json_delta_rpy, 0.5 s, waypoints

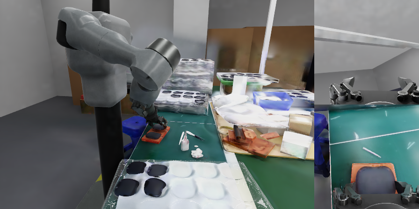R 230 128 28, 13 66 -74, 98 -19 0, 76. L 256 251 333, 61 -67 42, -63 -73 -26, 88. Camera 388 -819 473, -17 94 -31, 98 18 0

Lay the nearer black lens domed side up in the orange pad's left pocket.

{"right": {"position": {"x": -2.8, "y": 0.1, "z": -8.9}, "rotation": {"roll": -0.1, "pitch": 0.2, "yaw": 0.2}, "grip": 0.72}, "left": {"position": {"x": -0.1, "y": -0.1, "z": 0.0}, "rotation": {"roll": 0.0, "pitch": 0.1, "yaw": 0.1}, "grip": 1.00}}
